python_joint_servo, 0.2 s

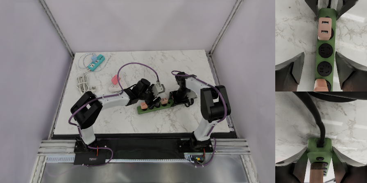R joints 10 102 62 -52 -4 88, 281 -200 23, -3 8 -100, -97 -22 1, 45. L joints -50 104 64 1 18 14, 269 -86 86, 23 -77 -60, -96 -29 1, 60. Camera -172 1 949, 50 3 -86, 0 -100 -3
right.servo_j([0.175, 1.778, 1.083, -0.899, -0.068, 1.542])
right.gripper.move(0.045)
left.servo_j([-0.881, 1.813, 1.115, 0.023, 0.318, 0.249])
left.gripper.move(0.060)

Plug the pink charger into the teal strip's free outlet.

right.gripper.move(0.039)
left.servo_j([-0.888, 1.805, 1.129, 0.096, 0.380, 0.243])
